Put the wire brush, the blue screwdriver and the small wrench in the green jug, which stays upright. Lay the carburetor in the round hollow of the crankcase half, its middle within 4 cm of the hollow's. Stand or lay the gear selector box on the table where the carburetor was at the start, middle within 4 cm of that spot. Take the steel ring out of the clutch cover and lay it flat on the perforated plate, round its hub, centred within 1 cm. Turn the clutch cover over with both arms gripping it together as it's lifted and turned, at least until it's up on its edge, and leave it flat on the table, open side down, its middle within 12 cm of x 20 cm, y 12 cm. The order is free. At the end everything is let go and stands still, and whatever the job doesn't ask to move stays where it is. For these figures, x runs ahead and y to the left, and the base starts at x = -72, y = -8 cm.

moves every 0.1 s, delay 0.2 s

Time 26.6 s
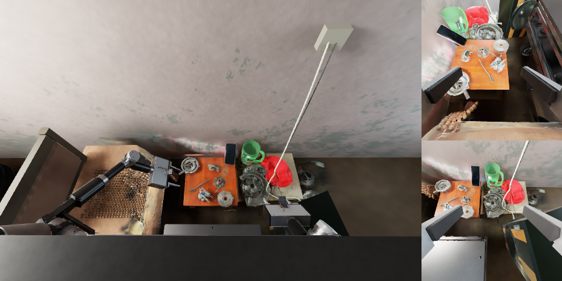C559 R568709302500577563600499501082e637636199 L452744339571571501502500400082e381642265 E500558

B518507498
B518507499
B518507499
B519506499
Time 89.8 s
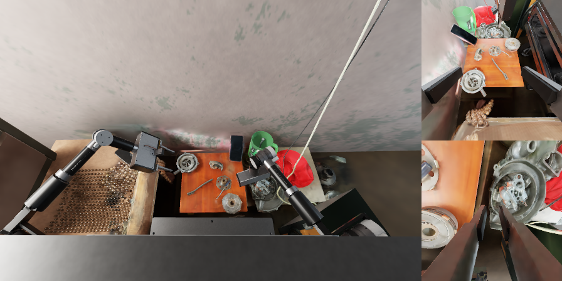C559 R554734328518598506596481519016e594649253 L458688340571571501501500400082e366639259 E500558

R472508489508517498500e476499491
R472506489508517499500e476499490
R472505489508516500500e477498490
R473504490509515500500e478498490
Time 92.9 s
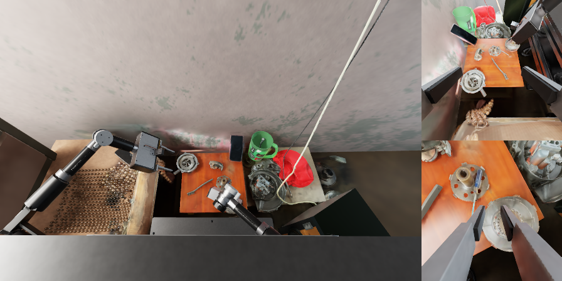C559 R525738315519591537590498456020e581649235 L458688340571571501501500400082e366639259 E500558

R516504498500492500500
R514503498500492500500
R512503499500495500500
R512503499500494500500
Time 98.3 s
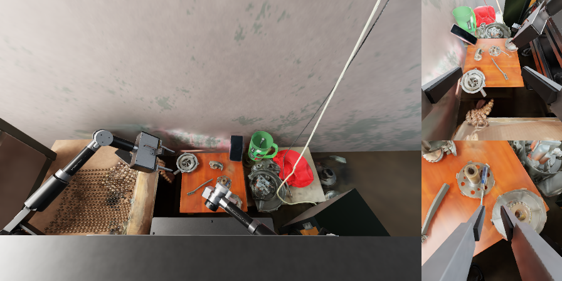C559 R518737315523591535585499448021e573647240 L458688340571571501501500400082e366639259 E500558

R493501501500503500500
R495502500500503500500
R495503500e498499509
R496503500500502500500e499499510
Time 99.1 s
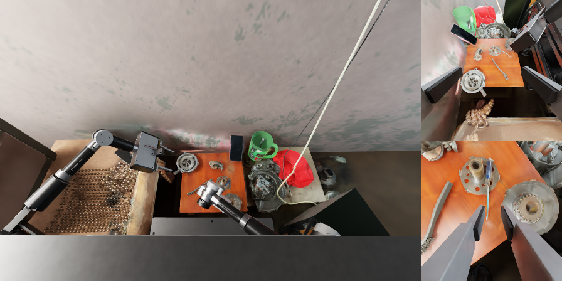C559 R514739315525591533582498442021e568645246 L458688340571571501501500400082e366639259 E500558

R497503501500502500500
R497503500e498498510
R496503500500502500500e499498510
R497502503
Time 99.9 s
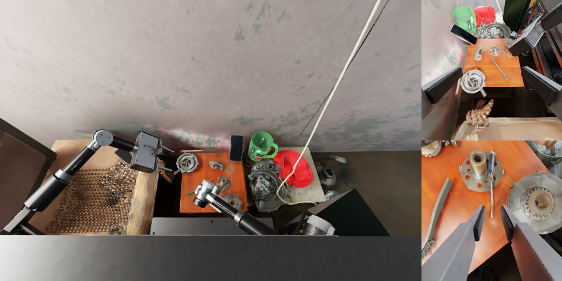C559 R511741316526591532580498439021e565643250 L458688340571571501501500400082e366639259 E500558

hold
R500503500
R500505500
R500505500
R500504501
R501504501
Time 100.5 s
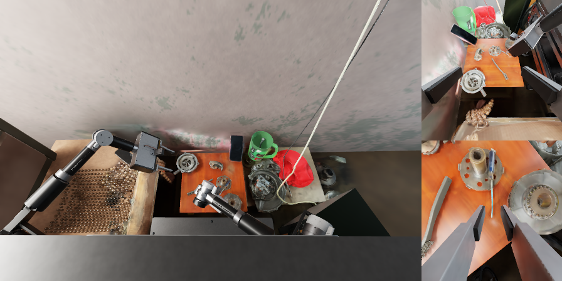C559 R511742316526591532580498439021e564643250 L458688340571571501501500400082e366639259 E500558

R501505500
R500505500
R500505500
R500505501
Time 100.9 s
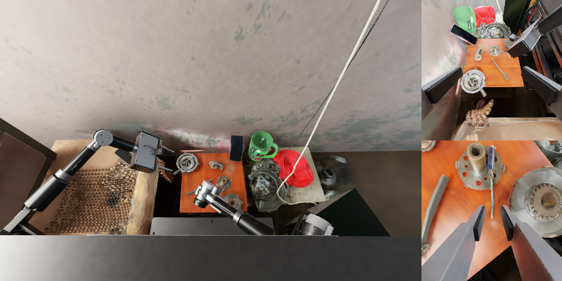C559 R511744316526591532580498439021e564643251 L458688340571571501501500400082e366639259 E500558

R500505500
R500504500
R500505500
R500505501
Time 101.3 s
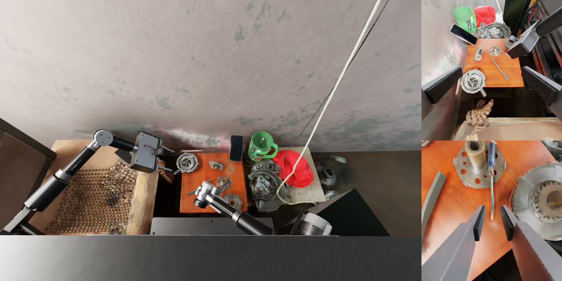C559 R511746316526591532580498439021e563642251 L458688340571571501501500400082e366639259 E500558

R501504501
R501505500
R500504500
R500503500
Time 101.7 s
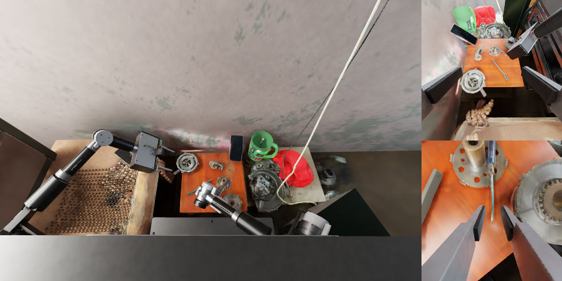C559 R511748316526591532580498439021e562642252 L458688340571571501501500400082e366639259 E500558

R500504500
R500505500
R500504500
R500504500
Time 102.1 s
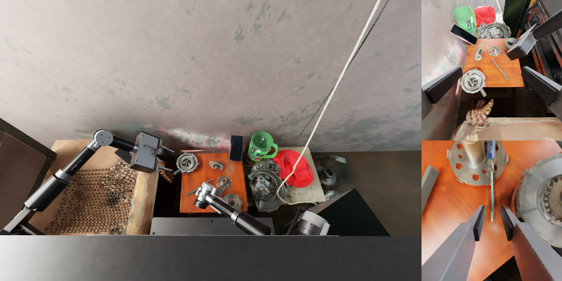C559 R511750316526591532580498439021e561641252 L458688340571571501501500400082e366639259 E500558

R500505500
R500504500
R500504501
R500500500
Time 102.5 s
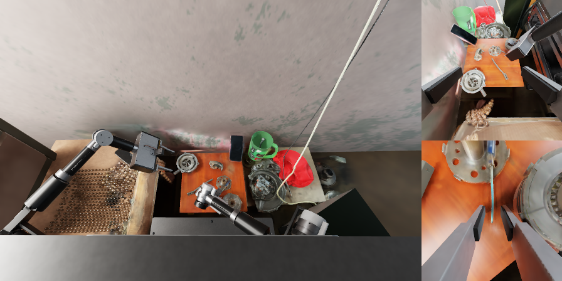C559 R511751316527591532580498439021e560641253 L458688340571571501501500400082e366639259 E500558

R500500500
hold
hold
hold
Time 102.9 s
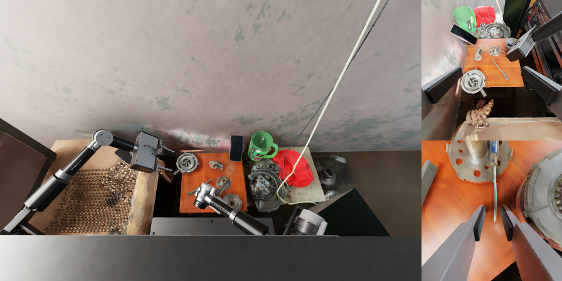C559 R511751317526591532580499440020e559640253 L458688340571571501501500400082e366639259 E500558

hold
R500499500500500500487
R499498500500501500487
R499499500500501500489
R499500501500500500493
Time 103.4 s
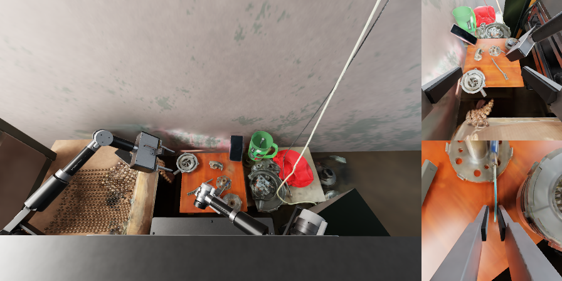C559 R511751317526591532579499439007e559640253 L458688340571571501501500400082e366639259 E500558

hold
hold
hold
R500492500
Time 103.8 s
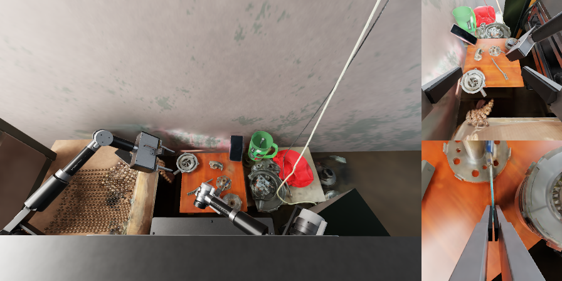C559 R511751317527591532579498439001e560641253 L458688340571571501501500400082e366639259 E500558

R500485499
R500468500
R500453500
R499471501
R500494500
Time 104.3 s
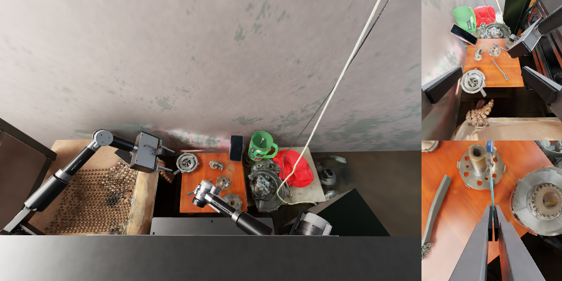C559 R510740317526591532579498439001e563642251 L458688340571571501501500400082e366639259 E500558

hold
hold
hold
hold
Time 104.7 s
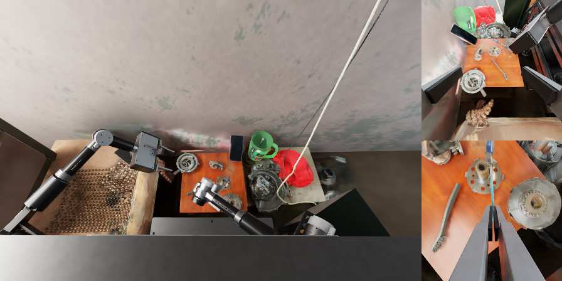C559 R510736317526591532579499439001e565644250 L458688340571571501501500400082e366639259 E500558

Re501501499
R501500501500499500499e501501500
R502500503500497499499e502501500
R503499504500496498499e502501501
R503499505499495498499e502501501
R504499506499493498499e503501502
R505498508499492497499e504501502
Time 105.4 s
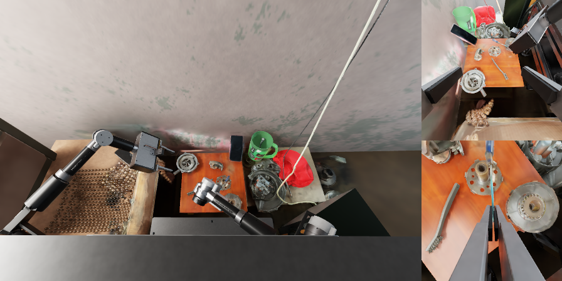C559 R511736317526591532583496444001e566644250 L458688340571571501501500400082e366639259 E500558

R505498509498491497499e503501502
R506498510498490496499e504501503
R507498510498490496499e505501503
R507497512498489496499e505502503
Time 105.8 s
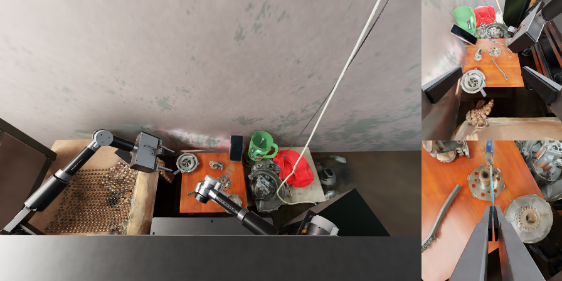C559 R514735321526590534589490456001e568644251 L458688340571571501501500400082e366639259 E500558

R509497513498487495499e506502503
R510497513498486494499e507502503
R510496514498486494499e507502504
R510496515498486494499e507502504
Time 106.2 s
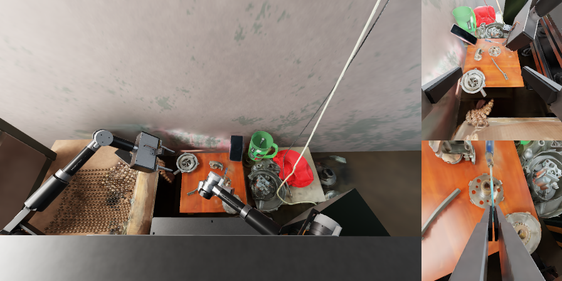C559 R517734326526590536595482474001e570645252 L458688340571571501501500400082e366639259 E500558

R511495516498485493499e507501504
R512495517497484493499e507502504
R513494518497483492499e508502504
R514494518497483492499e509502504
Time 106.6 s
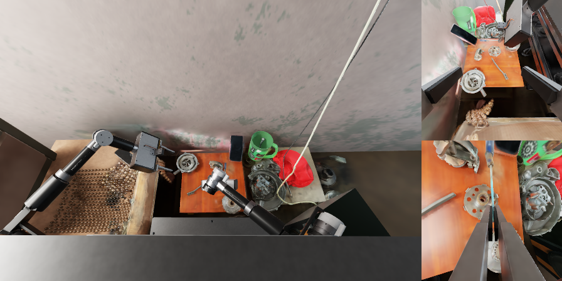C559 R521732332527589538596473495001e573645253 L458688340571571501501500400082e366639259 E500558

R513493518497483492499e509502504
R514493518498482491499e509502504
R514492519498482491499e510502504
R516492519497482490499e509501505
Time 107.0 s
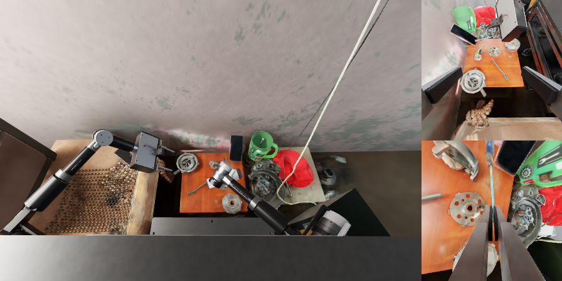C559 R527729340527587542588461525001e576646255 L458688340571571501501500400082e366639259 E500558

R516491520497481490499e509501505
R516491520497481489499e510501505
R517490520497482489499e509501505
R517489520497482489499e510501505
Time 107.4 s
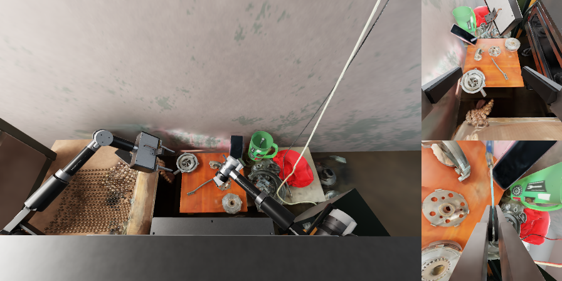C559 R534726348528585545570450551001e580646257 L458688340571571501501500400082e366639259 E500558

R518489520497481489499e511501505
R518489520497481488499e511501504
R518488520498482488499e510500505
R518488519498482488499e510500505
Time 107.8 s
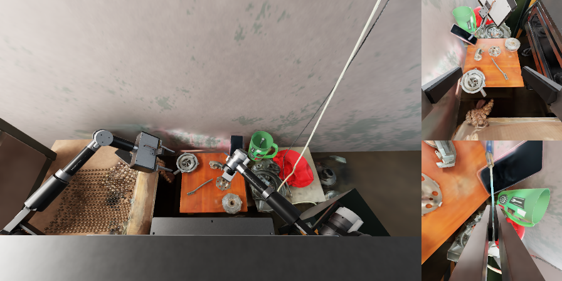C559 R541721356528582549542443571001e585646259 L458688340571571501501500400082e366639259 E500558

R519488519497482487499e510500505
R519487519497483487499e509500505
R518486519497483487499e509500505
R518486518497483487499e509500505
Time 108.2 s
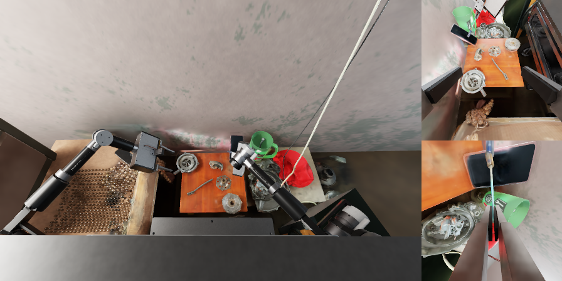C559 R548716365529579554510442581001e589646261 L458688340571571501501500400082e366639259 E500558

R518486518497484487499e509500504
R518486517497484486499e509500504
R518486517497484487499e510500504
R518485516497485487499e510500504
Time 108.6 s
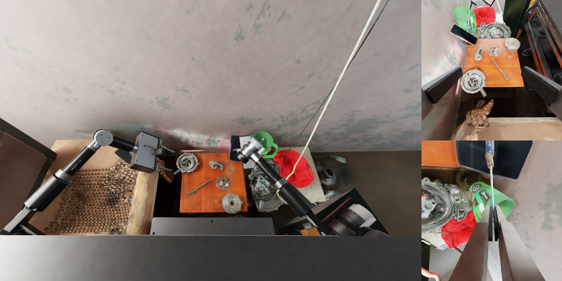C559 R556710372531576557477448582001e592646263 L458688340571571501501500400082e366639259 E500558

R518485515498486487499e509500504
R517486515498486487499e509500503
R517487514497487487499e508499504
R516486513497488488499e508499504
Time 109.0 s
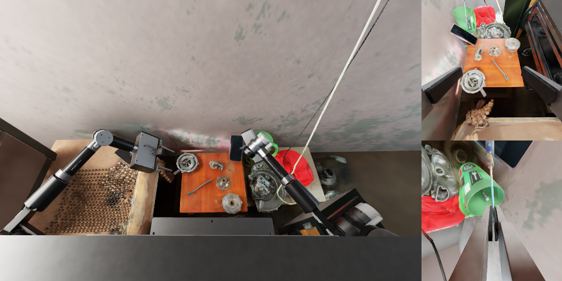C559 R563704378532573561449459575001e596646264 L458688340571571501501500400082e366639259 E500558

R515486513498488489499e508499503
R515487512498489489499e508499502
R514487511497490489499e506499503
R513488510497490489499e506499503
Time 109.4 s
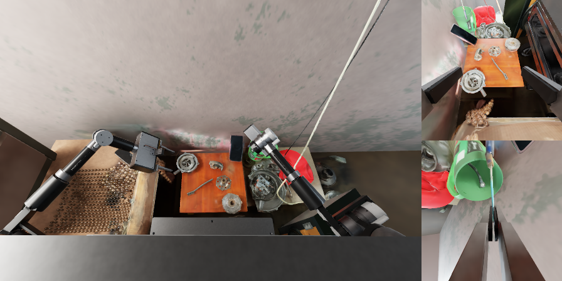C559 R569698384533570564430472566001e599645266 L458688340571571501501500400082e366639259 E500558

R512489509498491490499e506499502
R512490508498492491499e506500502
R510490507498493492499e505499502
R510491507499494492499e505500502
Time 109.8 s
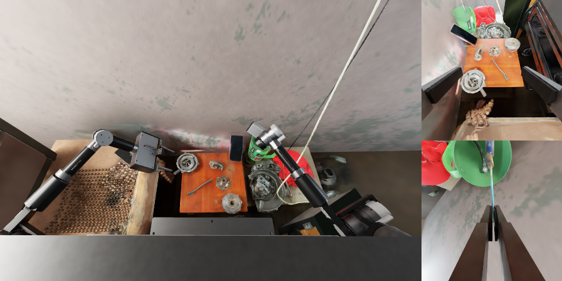C559 R574694387534567566419485557001e601645267 L458688340571571501501500400082e366639259 E500558

R508492506499494493499e504500501
R507493505499495494499e504500501
R506494504499496495499e503500501
R505495503499497496499e502500501
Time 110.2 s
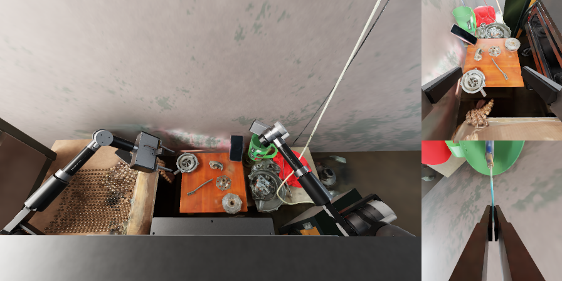C559 R578690390535565568413496549001e603645267 L458688340571571501501500400082e366639259 E500558

R503497502499498498499e502500500
R501498502e501500500
Re501500500
hold
